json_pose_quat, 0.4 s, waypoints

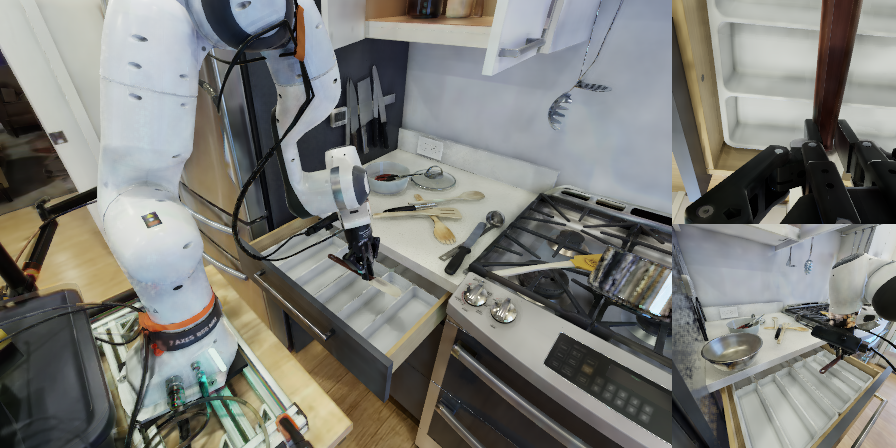R 434 -50 7, -2 -32 -95, 99 13 -6, 17. Camera -41 -505 637, 52 63 -58, 76 -64 -2
{"arm": {"position": [0.434, -0.050, 0.007], "rotation": [0.099, 0.646, 0.745, -0.129], "gripper": 0.017}}

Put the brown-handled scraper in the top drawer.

{"arm": {"position": [0.417, -0.056, -0.049], "rotation": [0.097, 0.660, 0.734, -0.131], "gripper": 0.000}}
